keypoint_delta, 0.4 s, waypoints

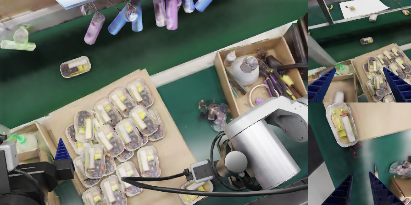R 183 809 107, -1 100 1, -29 -1 96, 36. L -239 645 120, -11 56 82, 99 2 12, 103. Camera 879, 0 95 31, 100 0 0

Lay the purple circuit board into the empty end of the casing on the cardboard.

R479529482511500507495501491
